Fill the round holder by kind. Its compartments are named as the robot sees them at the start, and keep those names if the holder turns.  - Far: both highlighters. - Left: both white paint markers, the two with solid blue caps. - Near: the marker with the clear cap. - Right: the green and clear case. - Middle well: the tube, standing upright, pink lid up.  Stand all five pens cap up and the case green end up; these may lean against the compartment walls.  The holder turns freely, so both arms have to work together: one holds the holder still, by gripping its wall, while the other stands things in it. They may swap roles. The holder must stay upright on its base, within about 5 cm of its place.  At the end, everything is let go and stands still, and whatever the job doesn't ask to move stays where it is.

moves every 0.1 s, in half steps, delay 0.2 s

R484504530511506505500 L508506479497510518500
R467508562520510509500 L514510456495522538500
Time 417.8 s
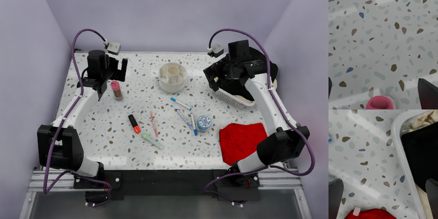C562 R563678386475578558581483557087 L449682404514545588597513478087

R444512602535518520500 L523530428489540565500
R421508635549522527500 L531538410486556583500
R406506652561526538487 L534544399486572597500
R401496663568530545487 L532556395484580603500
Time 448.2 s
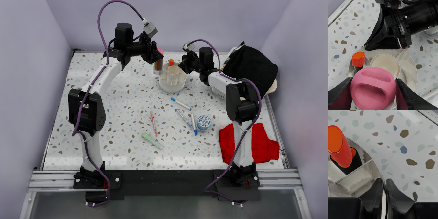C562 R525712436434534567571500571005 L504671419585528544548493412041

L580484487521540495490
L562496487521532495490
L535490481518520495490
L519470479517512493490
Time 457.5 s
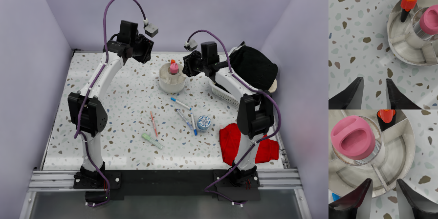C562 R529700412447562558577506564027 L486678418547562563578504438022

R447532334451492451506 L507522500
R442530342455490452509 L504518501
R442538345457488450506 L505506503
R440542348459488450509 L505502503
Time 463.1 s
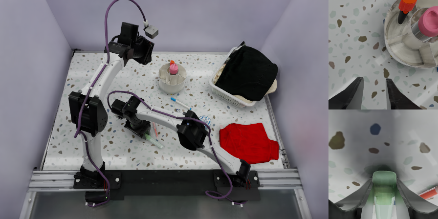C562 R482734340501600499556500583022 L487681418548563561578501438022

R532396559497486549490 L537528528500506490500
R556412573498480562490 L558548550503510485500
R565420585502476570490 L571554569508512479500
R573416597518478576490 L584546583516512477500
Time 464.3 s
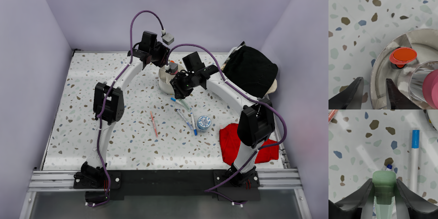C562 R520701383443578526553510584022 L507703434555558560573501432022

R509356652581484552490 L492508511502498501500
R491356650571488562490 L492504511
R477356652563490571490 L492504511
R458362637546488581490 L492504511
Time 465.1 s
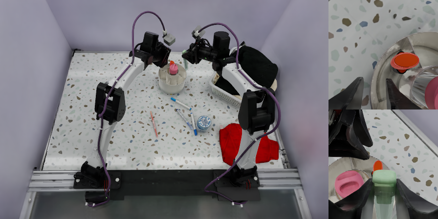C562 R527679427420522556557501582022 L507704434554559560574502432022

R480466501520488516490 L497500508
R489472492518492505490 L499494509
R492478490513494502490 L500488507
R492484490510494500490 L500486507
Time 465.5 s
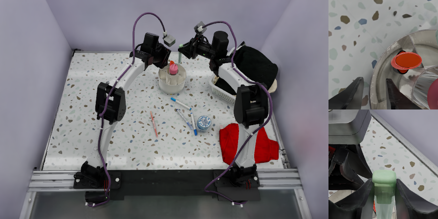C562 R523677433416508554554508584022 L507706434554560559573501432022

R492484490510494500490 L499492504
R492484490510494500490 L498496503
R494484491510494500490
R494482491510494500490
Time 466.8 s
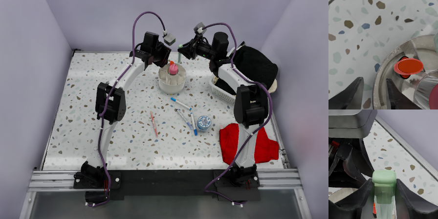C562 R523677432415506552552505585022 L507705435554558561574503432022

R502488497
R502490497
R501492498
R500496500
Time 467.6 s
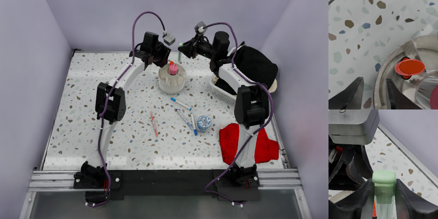C562 R523675432415505552552504585022 L507705436554558561574503432022

hold
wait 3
L500516497496510502500
L497536493492520504500
L502544494492526504500
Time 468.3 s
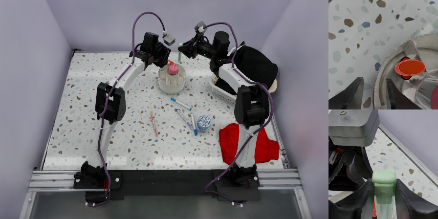C562 R523675432415505552552504585022 L507705435554559561574503432022

L506550495491528503500
L512550494491518503500
L516540494492510501500
L516528491493504500500
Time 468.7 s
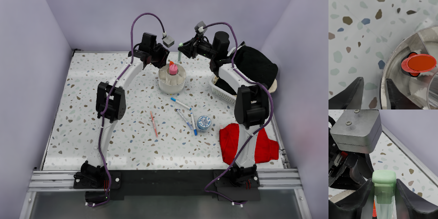C562 R523675432415505552552504585022 L506710436557560556568504427022

L516520491494504498500
L513512492494504498500
L510510492494504498500
L510510492494504498500
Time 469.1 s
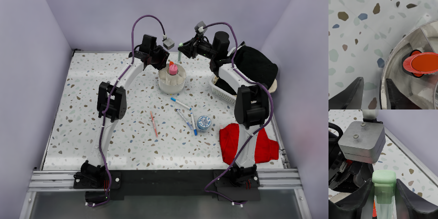C562 R523675432415505552552504585022 L506713436557562554567503426022

L512510494494504498500
L513510492494504498500
L513510492494504498500
L510512492494504498500
L506510492
L505504493
L503500495
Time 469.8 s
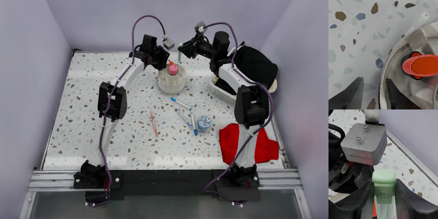C562 R523675432415505552552504585022 L506714436558562553567502425022

L503496500
L502496501
L502496501
hold
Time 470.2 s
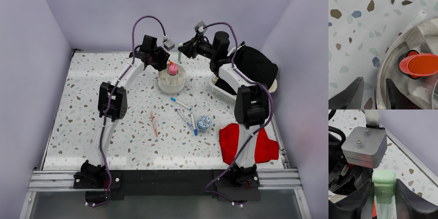C562 R523675432415505552552504585022 L506715435558563551566501425022

hold
hold
L508496496503498500478
L513494492503498500478
L510498492503498500487
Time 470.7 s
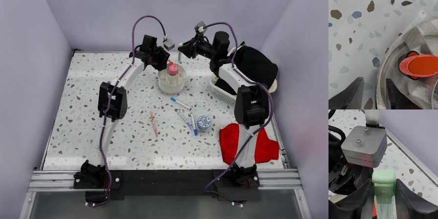C562 R523675432415505552552505585022 L507714435558563551566501425017

L505500493500498500500
L505502493
L505502493
L505502493
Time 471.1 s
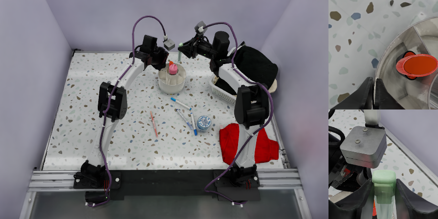C562 R523675432415505552552504585022 L507714435559562552566501425003

L505502493
L505502493
L505502493
L503502495
L503502495
L503502495
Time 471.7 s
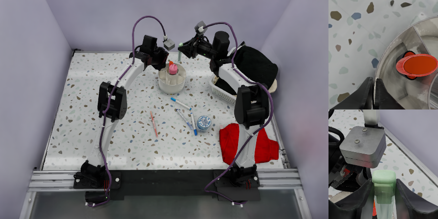C562 R523675432415505552552504585022 L507714435558562552566501425003

L503502495
L505502496
L505502496
L502502497
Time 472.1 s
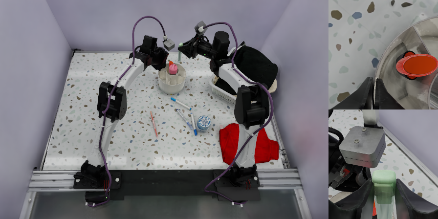C562 R523675432415505552552504585022 L507714435558562553567501426003

hold
L496502499
L496502499
L496502499
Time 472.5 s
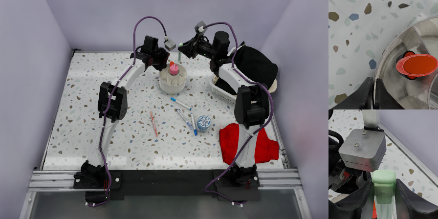C562 R523675432415505552552505585022 L508714435558562553567501425003

L496502499
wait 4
R507498493496500502490
R514494488494500505490
R515498481500498503490
R515500471508496499490
R510510475504496498490
R502506480503498500490
R499496484509496501490
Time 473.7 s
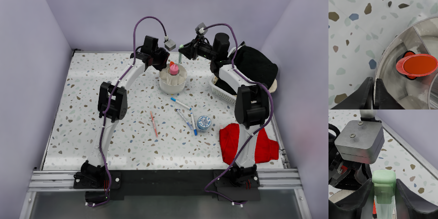C562 R524679431415506553553508584022 L508714435558562553567501425003

R499506484509496501490
R501524484512498501490
R501538484512498501490
R501552484512496501490
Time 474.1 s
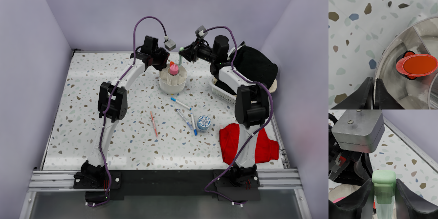C562 R524681430415507553553508584022 L508714435558562553567501425003

R501558488513498502490
R499564492510498502490
R496570492507496500490
R496550499
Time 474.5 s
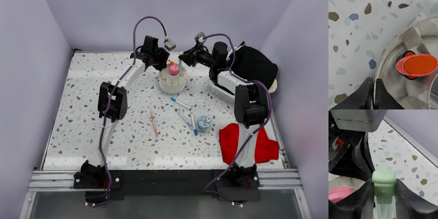C562 R524688429415505553553506585022 L508714435558562553566501425003

R493530503
R493518503503498500490
R494512505501498498490
R495500507
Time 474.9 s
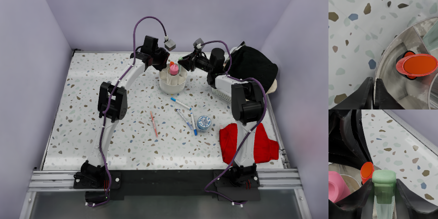C562 R524697430415505553553507585022 L508714435558562552566501425003

R498494506
R500494500
R501498496503498500490
R501500496
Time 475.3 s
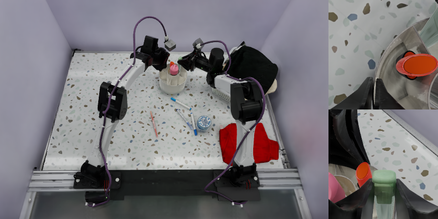C562 R524698431415505553553506585022 L508714434559562552566501425003

R499500494
R499498494
R499498494
R499498494
R499498494
R499500494
R499498494
R500500497
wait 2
R500500497502500501521
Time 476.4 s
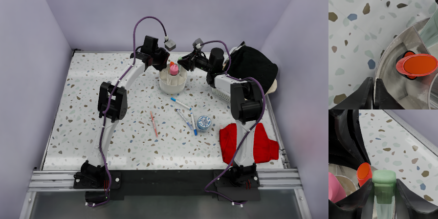C562 R524698431415505552552506585022 L508714434559562552566501425004

R501500498500500500521
R501500498500500500520
hold
hold
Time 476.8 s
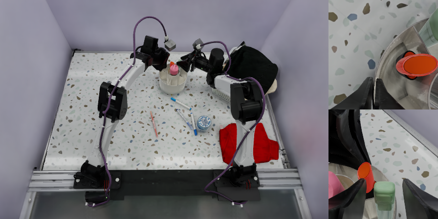C562 R524698431415505552552505585040 L508714434559562552566501425004

hold
hold
R506476499504502501500
R510454500509502501500
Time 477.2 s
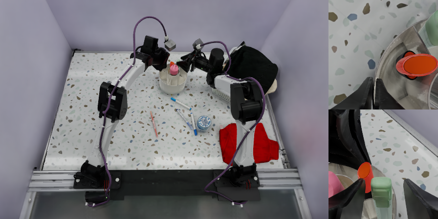C562 R524698431415505552552505585041 L508714434559562552566501425004

R516436494510504502500
R520418489512504504500
R528414478504508505500
R532422471492510504500
R523460450463512504500
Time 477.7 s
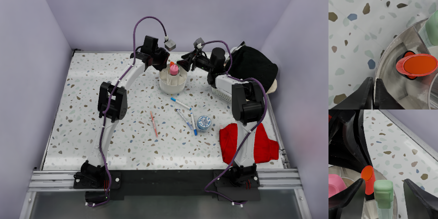C562 R525693430415503552552503585041 L508714434559562552566501425004

R512496433434514503500
R511544403405524497500
R519578382385536490500
R521604358386544472500
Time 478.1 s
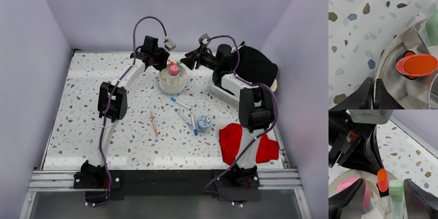C562 R527684424416505554554509584041 L508714434559562552566501425004

R524614343393546457500
R531620336414540435500
R540622330427532420500
R542624334440516407495
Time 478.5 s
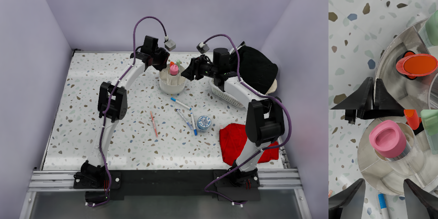C562 R529693404429542556570538561041 L508714434559562552566501425004

R544622338448504400495
R545614351457490401500
R546600364464482404500
R537588401470482423500
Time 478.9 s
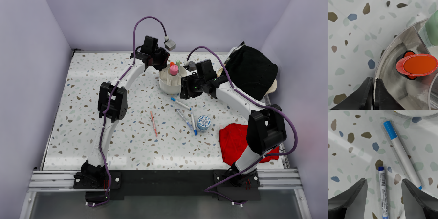C562 R528708381454578542584523549037 L508714434559562552566501425004

R527580433475484438500
R518560471482494463500
R508538496489500480500
R506518502492502490500
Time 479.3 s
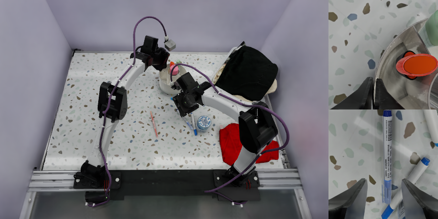C562 R530722365478594525582504557037 L508714434559562552566501425004

R507508500496502492500
R507504500497502493500
R508504499497502493500
R508504499497502493500
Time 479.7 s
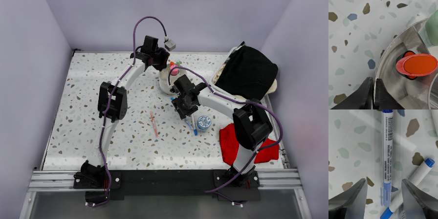C562 R530725364482596522582503557037 L508714434559562552566501425004

R507504500497502493500
R507504500497502493500
R507504500497502493500
R507504500497502493500
R507502500497502493500
R506500499
R503498500
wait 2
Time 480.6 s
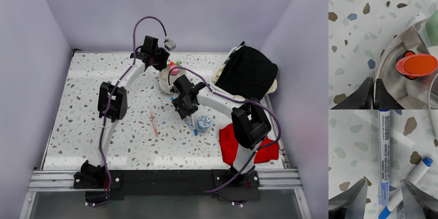C562 R531726364484597521582501557037 L508714434559562552566501425004

hold
hold
R498514503496502499500
R498528503492502497500
R497542505489502495500
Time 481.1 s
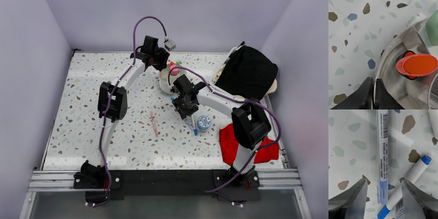C562 R531726364485597521582501557037 L508714434559562552566501425004

R499546502487502494500
R500540500489502495500
R501530498492502497500
R506522492494502498500
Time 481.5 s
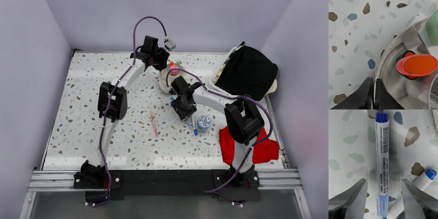C562 R531732365489598516582500557037 L508714434559562552566501425004

R509520487494502498500
R507516490
R506512492496502499500
R506512492
R506512492
R506512492
R506512492
R506512492
R504512491
R504512491
R504512491
R506512492
R506512492
R505510493
R503510492
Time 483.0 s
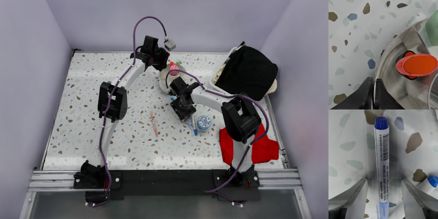C562 R531734365490599514583500556037 L508714434559562552566501425004

R503510492
R503510492497500498463
R505510493497500498463
R505510493497498498477
R505510493497498498491
R503510492497498498491
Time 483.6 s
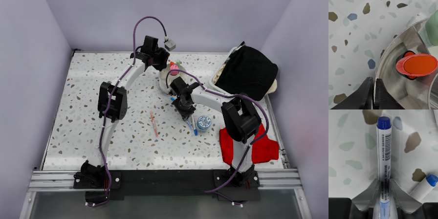C562 R531734365490599514583500556010 L508714434559562552566501425004

R503510492497498498491
R502496497502498501491
R500480500505498503491
R501468496508502506491
R501456491510506507491
R495446489509524508491
R485436494509542511491
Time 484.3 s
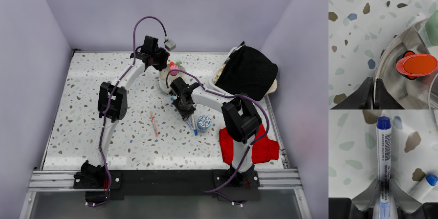C562 R531734364490598515583500555010 L508714434559562552566501425004

R473450493506572509491
R468466487502596504491
R465472488503608502491
R464476492507614500491
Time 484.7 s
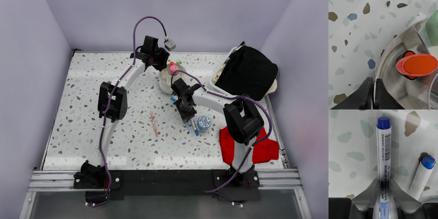C562 R531733361492599514593502536010 L508714434559562552566501425004

R469486503510590500491
R477496506510566500491
R486500510509536501491
R486506510508514503491
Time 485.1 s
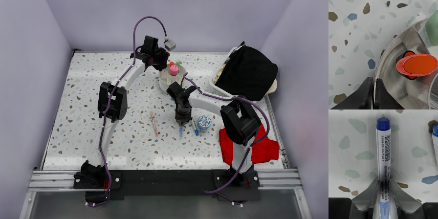C562 R527734357501599515599501489010 L508714434559562552566501425004

R488504506506502502491
R491502503504498501491
R491502503
R491502503
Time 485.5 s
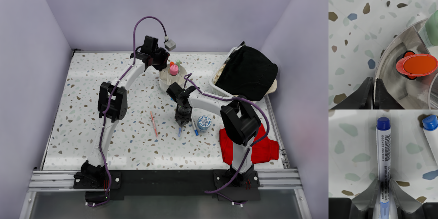C562 R528734357503599515598500480010 L508714434559562552566501425004

R489502505
R489502505
R489502505
R489502505
R489502505
R489502505
R489502505
R489502505
R489502505
R489502505
R489502505
R489502505504498501524
R489502505504498501524
R491502503504498501522
R506502499502496494500
R507502500502496494500
R507502500502496494500
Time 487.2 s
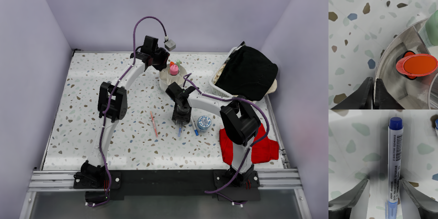C562 R525734358500599517598503480032 L508714434559562552566501425004

R507502500502498494500
R506488502505498496500
R504474505507498500500
R502458504512494504500
R500442503515492506500
R500426500521478508500
R494408501528466509500
R492408501531436505500
R488418504531412497500
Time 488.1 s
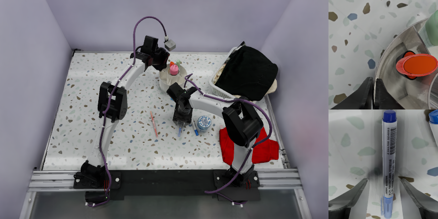C562 R527732357499598518598504482033 L508714434559562552566501425004

R489436505531386487500
R494448505531372480500
R494448505532366478500
R491444506534364480500
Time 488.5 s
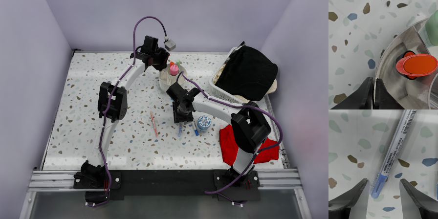C562 R526726354493597523598502519033 L508714434559562552566501425004

R487440508535366481500
R483442507535366481500
R483444507534366480500
R481446506532366478500
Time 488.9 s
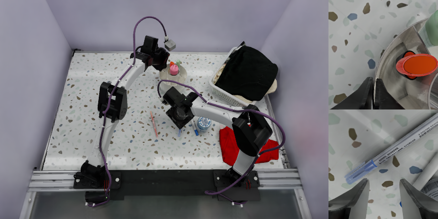C562 R526725352490597524574491566033 L508714434559562552566501425004

R481446506530368477500
R481446503530368477500
R481448503529368476500
R480450501529368476500
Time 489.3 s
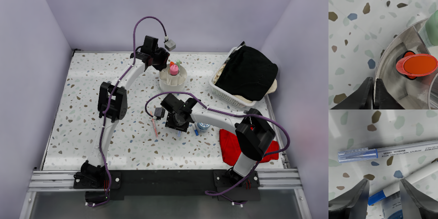C562 R526723350488597523514479597033 L508714434559562552566501425004

R479450502529368476500
R480452498528368473500
R477454498528368473500
R475456497528370473500
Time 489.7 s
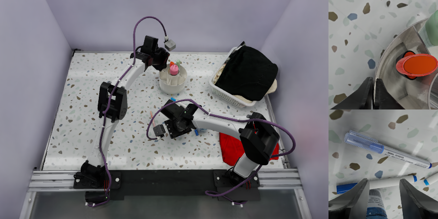C562 R526722348488597521455476586033 L508714434559562552566501425004

R480474493522378472500
R483492493516388470500
R483502493510414475500
R483508496505436479500
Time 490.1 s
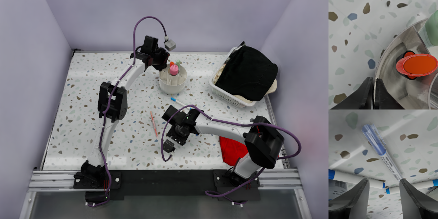C562 R525723346490598520413482546033 L508714434559562552566501425004

R483508503502464487500
R483504507500484493500
R488492506503494500500
R489480505505496503500
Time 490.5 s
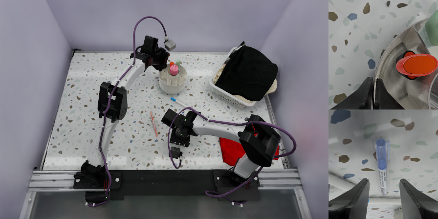C562 R525728345496599516403492521033 L508714434559562552566501425004

R487470508505496506500
R487470508507496507500
R487470508507496507500
R487470508508496506500
R487470508507496507500
R487470508507496507500
R487470508505496506500
R488472506507496505500
R488478506505496503500
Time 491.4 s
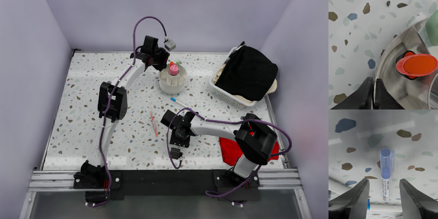C562 R525729344498599515402494521033 L508714434559562552566501425004

R492484504
R493492503
hold
hold
